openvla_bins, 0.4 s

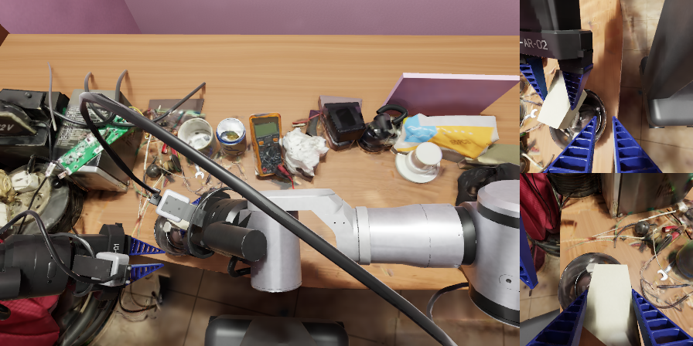R -144 90 634, -63 1 78, 34 -89 29, 56. L -188 161 585, 74 14 66, -6 99 -14, 22. Camera 703, -3 -32 -95

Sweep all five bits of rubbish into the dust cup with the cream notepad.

126 133 127 128 128 128 111 128 128 128 128 128 128 54
